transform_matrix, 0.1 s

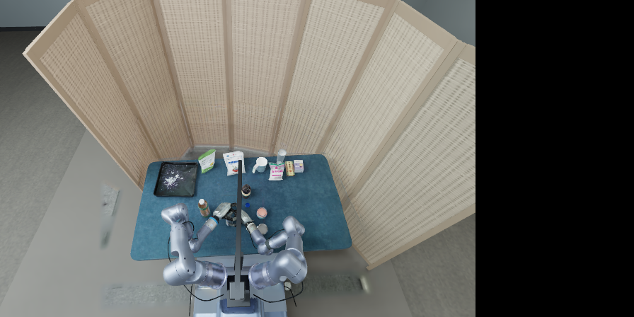R 322 47 62, -18 96 -23, 98 18 0, 38, tips -19 95 111, -42 130 132, -35 75 73, -49 70 65, -64 71 56. L 322 -1 175, -17 -88 -45, 92 -30 24, 36, tips 9 94 117, 31 129 142, 37 66 97, 46 70 74, 63 69 66. Camera -108 -5 1397, 56 0 -83, -1 -100 -1
right matrix: -0.044 0.983 -0.176 0.322 0.229 0.181 0.956 0.047 0.972 0.002 -0.233 0.062; gripper: 0.038; thumb: -0.019 0.095 0.111; index: -0.042 0.130 0.132; middle: -0.035 0.075 0.073; ring: -0.049 0.070 0.065; little: -0.064 0.071 0.056
left matrix: 0.343 0.923 -0.173 0.322 0.371 -0.302 -0.878 -0.001 -0.863 0.237 -0.446 0.175; gripper: 0.036; thumb: 0.009 0.094 0.117; index: 0.031 0.129 0.142; middle: 0.037 0.066 0.097; ring: 0.046 0.070 0.074; little: 0.063 0.069 0.066

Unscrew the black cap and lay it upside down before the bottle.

right matrix: -0.044 0.984 -0.175 0.324 0.238 0.180 0.954 0.046 0.970 0.000 -0.242 0.060; gripper: 0.068; thumb: -0.022 0.089 0.117; index: -0.043 0.140 0.132
left matrix: 0.453 0.868 -0.201 0.316 0.425 -0.409 -0.808 0.004 -0.784 0.281 -0.554 0.169; gripper: 0.000
